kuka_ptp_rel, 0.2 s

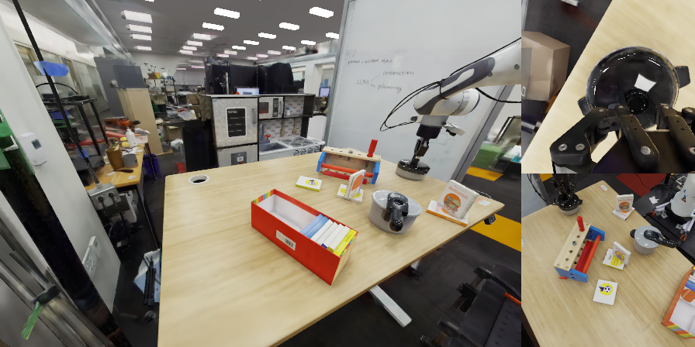R joints -23 34 -18 -89 12 122 -72, 556 -421 87, 0 0 -100, -45 89 0, 31. Camera 241 647 406, 77 -46 -45, -50 -86 2

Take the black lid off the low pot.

PTP_REL {A1 -0.01, A2 0.08, A3 -0.02, A4 0.20, A5 -0.06, A6 -0.29, A7 0.04}
GRIP(0.0)
